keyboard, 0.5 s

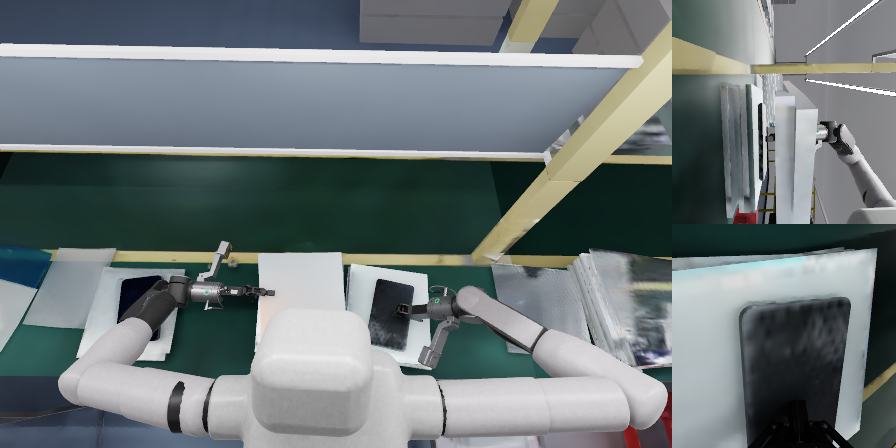R 189 1091 266, -56 81 14, -79 -58 19, 0. L -167 1049 307, 100 0 -5, 0 -100 1, 24. Camera 1175, 1 89 45, 100 -1 0

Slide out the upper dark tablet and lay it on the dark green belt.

R> d7 r43 s2 i2 e1 j3 z40 L> x24
